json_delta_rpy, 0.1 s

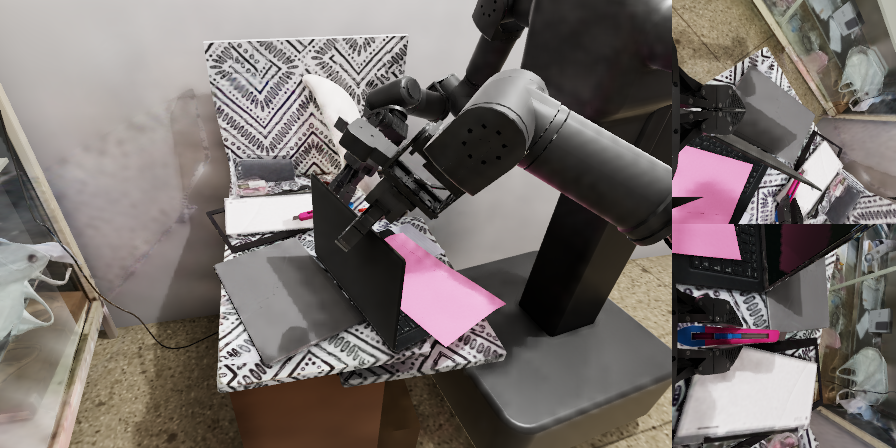R 448 -227 137, 60 5 -80, 10 -100 1, 26. L 527 103 283, 38 -39 -84, -72 -69 0, 0. Camera 715 617 708, -26 -77 -58, -95 32 0

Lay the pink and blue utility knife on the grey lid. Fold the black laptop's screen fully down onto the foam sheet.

{"right": {"position": {"x": 1.8, "y": -0.2, "z": 0.8}, "rotation": {"roll": 0.0, "pitch": 0.3, "yaw": -0.4}, "grip": 0.11}, "left": {"position": {"x": -10.8, "y": -2.4, "z": -0.6}}}
